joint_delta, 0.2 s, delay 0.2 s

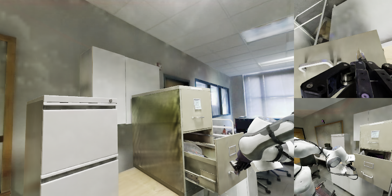R joints -21 -35 -29 -157 -11 157 -12, 341 -340 261, 48 -25 -84, 47 88 0, 0. Camera 51 523 605, 75 -65 8, -65 -76 -3

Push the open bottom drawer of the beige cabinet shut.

R568561386532533626442499
